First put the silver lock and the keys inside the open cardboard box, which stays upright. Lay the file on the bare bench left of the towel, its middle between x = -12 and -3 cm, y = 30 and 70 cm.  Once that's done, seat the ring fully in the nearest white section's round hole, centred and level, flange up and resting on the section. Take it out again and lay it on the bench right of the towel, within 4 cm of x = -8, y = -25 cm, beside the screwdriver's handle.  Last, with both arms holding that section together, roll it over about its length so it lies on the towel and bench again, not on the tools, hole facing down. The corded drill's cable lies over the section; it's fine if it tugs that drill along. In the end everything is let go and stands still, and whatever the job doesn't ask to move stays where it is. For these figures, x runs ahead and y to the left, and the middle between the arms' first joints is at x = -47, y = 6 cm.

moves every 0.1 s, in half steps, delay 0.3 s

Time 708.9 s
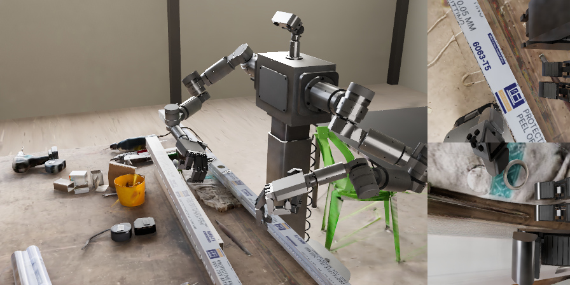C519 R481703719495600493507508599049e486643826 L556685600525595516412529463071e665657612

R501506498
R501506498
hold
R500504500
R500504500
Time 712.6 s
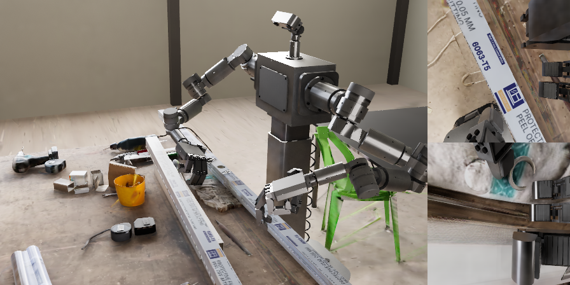C519 R481706718495599491507509599037e487645824 L556685600525595516412529463071e665657612

R502492501502500507500
R502486501501500515500
R502486501500500517500
R501484498501500515500
R498490499501500509500
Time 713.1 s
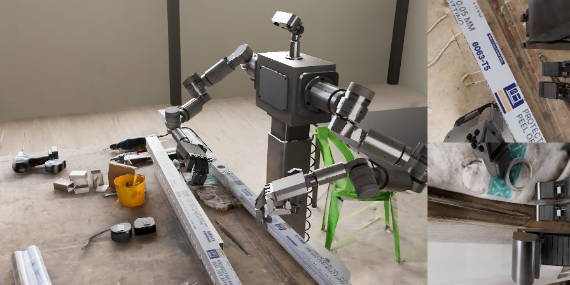C519 R482705718491599492506509599048e487644825 L556685600525595516412529463071e665657612

hold
hold
hold
hold
R500504500
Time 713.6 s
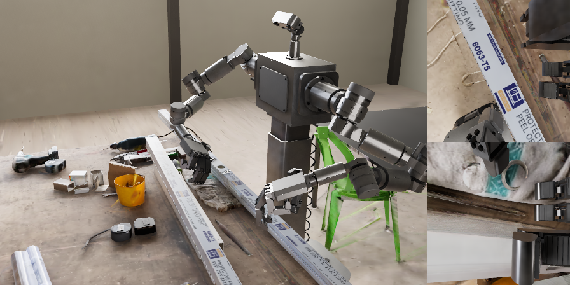C519 R482703718483598492505509599049e486642828 L556685600525595516412529463071e665657612

R498506499
R497506501
R497506501
R500506500
R500506500
R498504499
hold
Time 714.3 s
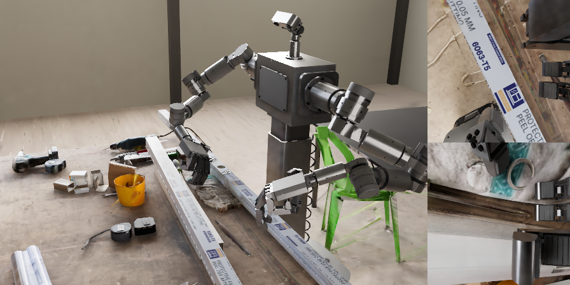C519 R481704718483598493506508600049e486642828 L556685600525595516412529463071e665657612

R500502500
R500504500
R500506500
R500506500
R500506500
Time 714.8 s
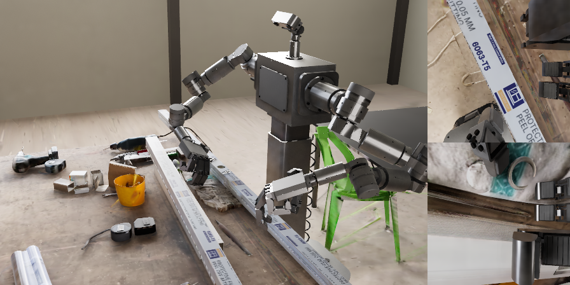C519 R481705718483598493506508600049e486643828 L556685600525595516412529463071e665657612

R498506499
R498504499
R498504499
R498504499
hold
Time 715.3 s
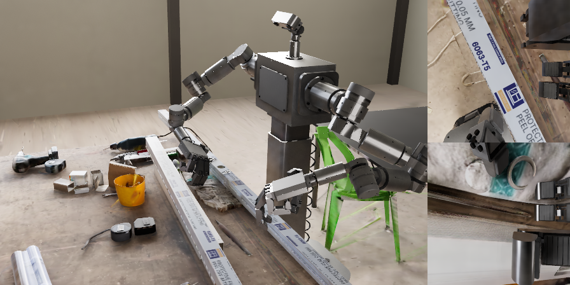C519 R481706718484598493506508599049e487643827 L556685600525595516412529463071e665657612

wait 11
R502500501503500503500
R504496499506502502500
R503498499504500501494
R500504500500500500494
R500506500
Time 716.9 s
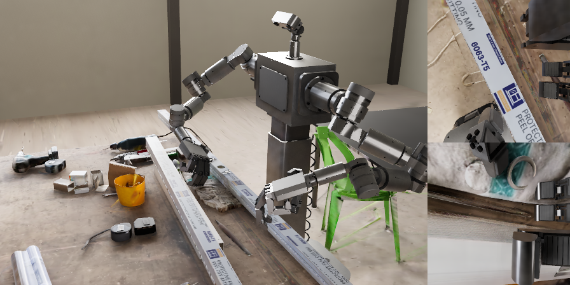C519 R481706718483598494506507600049e486643827 L556685600525595516412529463071e665657612

R498504499500500500496
R500504500
hold
hold
R499500502500500500496
